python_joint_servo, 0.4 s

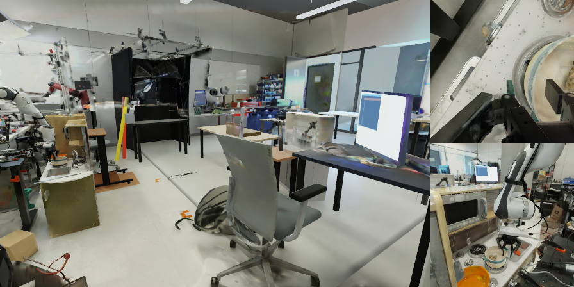R joints 0 45 0 -121 33 157 20, 511 16 75, -8 23 -97, 79 61 8, 40. Camera 920 -2489 691, 47 86 -22, 88 -48 0
arm.servo_j([-0.008, 0.778, 0.008, -2.109, 0.582, 2.746, 0.345])
arm.gripper.move(0.040)

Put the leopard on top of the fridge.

arm.servo_j([-0.001, 0.762, -0.001, -2.115, 0.575, 2.732, 0.354])
arm.gripper.move(0.041)
